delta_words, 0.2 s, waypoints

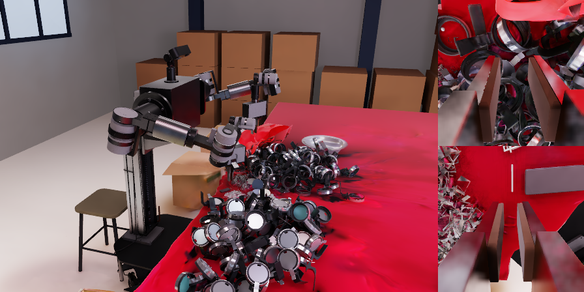R 56 802 1736, -2 100 3, -87 0 -50, 8. L 191 648 2013, 0 100 0, 77 0 64, 17. Camera 856, 0 34 94, 100 0 0

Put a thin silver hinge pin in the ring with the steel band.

R right 1 down 8 near 2 tipaway 0 open 1 L right 0 tipaway 0 open 1
